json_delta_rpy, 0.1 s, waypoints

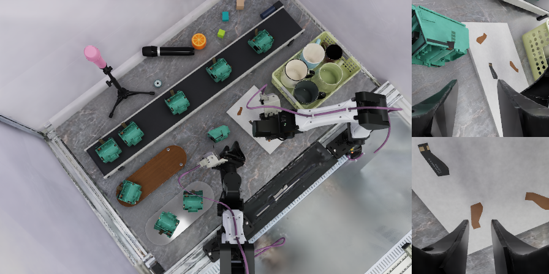R 213 -69 49, 34 -15 -93, -39 -92 1, 23. L 255 95 106, 82 -51 -27, -23 -72 66, 38. Camera 138 300 1402, 15 -12 -98, -62 -78 0

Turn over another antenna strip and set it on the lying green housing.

{"right": {"position": {"x": -0.2, "y": 0.6, "z": -0.8}, "rotation": {"roll": 0.5, "pitch": 0.3, "yaw": 0.2}, "grip": 0.29}, "left": {"position": {"x": -1.9, "y": -16.3, "z": 19.0}, "rotation": {"roll": -9.7, "pitch": 4.8, "yaw": -7.5}}}
